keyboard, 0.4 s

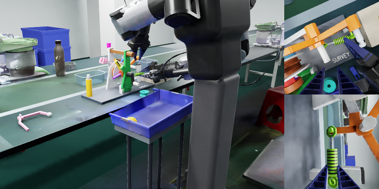R -7 399 1516, -92 24 32, -18 -96 19, 18. L -25 296 1452, -15 94 31, 91 0 42, 24. Camera 473, 0 33 94, 100 -1 0

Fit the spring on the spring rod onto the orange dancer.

R> x18
